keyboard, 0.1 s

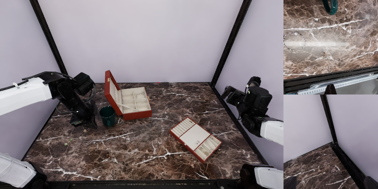R 464 429 523, 31 18 93, 90 25 -35, 96. L -200 482 361, 34 94 -2, 92 -33 19, 0. Camera 652, 0 65 76, 100 0 0

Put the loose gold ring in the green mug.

L> d5 f8 s3 q3 j1 z14
